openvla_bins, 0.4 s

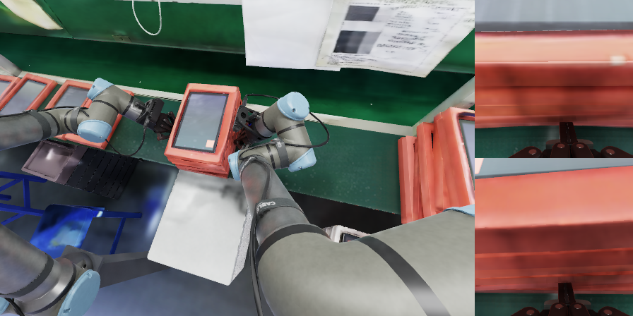R -1 -60 776, -49 21 84, 22 -91 36, 0. L -225 -94 828, 69 40 61, -21 91 -35, 0. Camera 739, -12 -38 -92

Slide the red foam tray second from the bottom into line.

127 130 129 130 126 128 0 128 129 130 130 128 127 1
